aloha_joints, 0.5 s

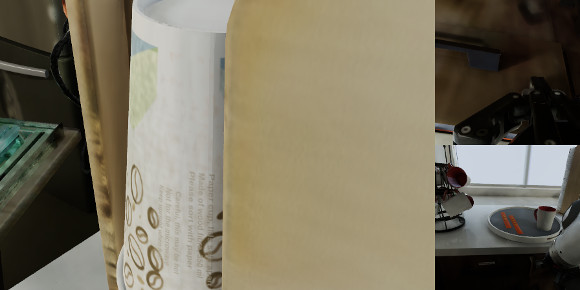R joints -1 22 20 -143 -104 149 136, 446 135 -88, 45 -25 -86, 37 93 -8, 0. Camera 600 -618 483, -17 83 -53, 98 20 0
[-0.017, 0.383, 0.354, -2.490, -1.814, 2.609, 2.375, 0.00]

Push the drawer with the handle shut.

[-0.040, 0.375, 0.356, -2.488, -1.848, 2.609, 2.362, 0.00]
